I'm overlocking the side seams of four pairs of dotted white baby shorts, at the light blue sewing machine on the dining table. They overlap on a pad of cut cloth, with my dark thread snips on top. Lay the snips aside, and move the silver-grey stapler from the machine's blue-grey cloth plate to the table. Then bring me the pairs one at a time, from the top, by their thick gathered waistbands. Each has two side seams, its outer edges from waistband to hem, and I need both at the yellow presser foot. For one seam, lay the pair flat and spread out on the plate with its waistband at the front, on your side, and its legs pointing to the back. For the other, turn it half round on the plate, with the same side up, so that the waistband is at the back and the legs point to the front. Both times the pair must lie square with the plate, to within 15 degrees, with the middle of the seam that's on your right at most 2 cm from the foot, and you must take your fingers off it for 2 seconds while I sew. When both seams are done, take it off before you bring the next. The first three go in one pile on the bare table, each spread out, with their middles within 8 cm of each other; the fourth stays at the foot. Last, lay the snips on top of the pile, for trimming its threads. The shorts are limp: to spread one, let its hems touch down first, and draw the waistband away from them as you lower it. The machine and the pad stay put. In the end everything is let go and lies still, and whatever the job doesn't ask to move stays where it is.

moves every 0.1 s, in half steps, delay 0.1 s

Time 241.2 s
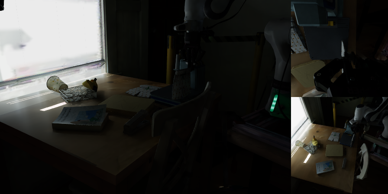C519 R555568543499600493575496434016e656443526

R426558578516500498490
R429564579518498497490
R428570588523498497490
R433570589526496496490
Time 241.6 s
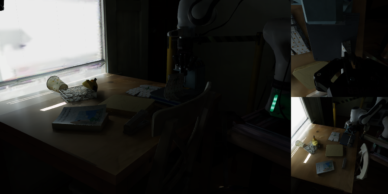C519 R547576547498599489574494433016e636442515

R441570581526496494490
R459558567520496492490
R464548558517496493490
R466538549512498497490
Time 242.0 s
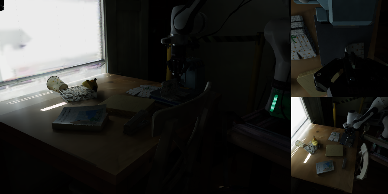C519 R541585555499600495575497434016e616447501

R465532541508498499490
R467530535508498499490
R470528532508498499490
R474522526506498500490
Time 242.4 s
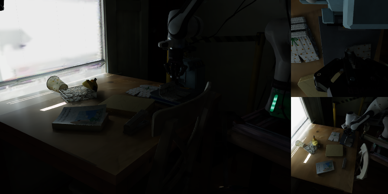C519 R539589558500600497575498434016e609450499

R476520525506498500490
R476520525506498500490
R474522526506498500490
R476522525506498500490
